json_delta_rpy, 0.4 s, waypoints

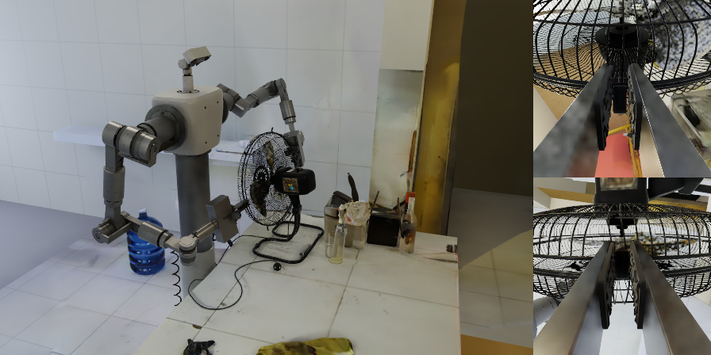R 260 -51 243, 35 92 18, 20 12 -97, 9. L 332 374 311, 17 -98 -9, 19 12 -97, 10. Camera 941 -1678 998, -32 88 -34, 94 34 0

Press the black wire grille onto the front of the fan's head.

{"right": {"position": {"x": 0.7, "y": -1.9, "z": 0.0}, "rotation": {"roll": -0.2, "pitch": -0.2, "yaw": -0.1}, "grip": 0.00}, "left": {"rotation": {"roll": 0.1, "pitch": 0.5, "yaw": -0.1}, "grip": 0.00}}
